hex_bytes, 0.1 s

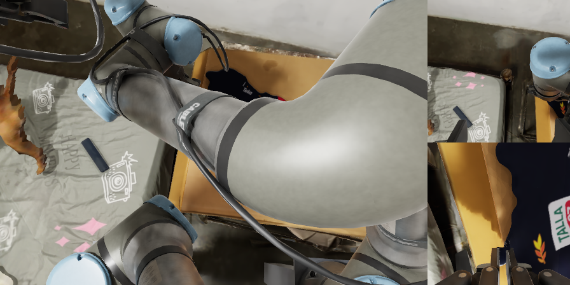R -93 710 383, 29 95 -12, 89 -31 -34, 10. L -270 338 316, 5 88 47, 100 0 -9, 88. Camera 762, -4 94 34, 100 4 0

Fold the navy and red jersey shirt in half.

80181A7B8845808802FF7800800800800800800000
